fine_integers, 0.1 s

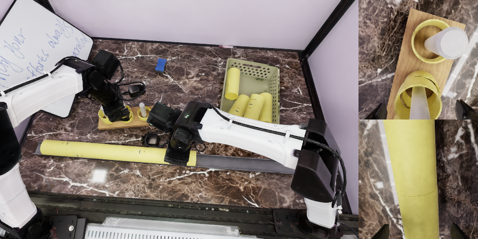R 212 1 74, 1 15 -99, 98 -19 -2, 64. L 376 187 70, 8 -25 -97, -92 -39 3, 73. Camera 0 5 724, 45 -3 -89, -2 -100 2
21213,57,7391,-23286,-19272,-1574,6444,37633,18657,6974,24693,-16333,3007,7258

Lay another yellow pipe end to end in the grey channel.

24142,-3658,12560,-25122,-16204,-2004,6554,37025,17958,12761,24193,-16079,4134,7320
